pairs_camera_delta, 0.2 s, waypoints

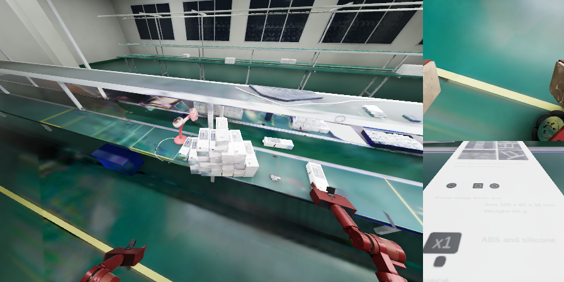R 614 259 668, 32 -33 89, 94 23 -25, 64. L -405 586 646, 0 45 89, 100 1 -1, 74. Base. Camera 666, 0 -74 -68

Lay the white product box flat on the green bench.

R: position x=+0 y=+1 z=+2 rotation rx=+0.1 ry=-0.1 rz=-0.1 grip=-16 | L: rotation rx=+0.0 ry=-0.1 rz=-0.1 | base forward=+0 left=+0 turn_left=+0.0
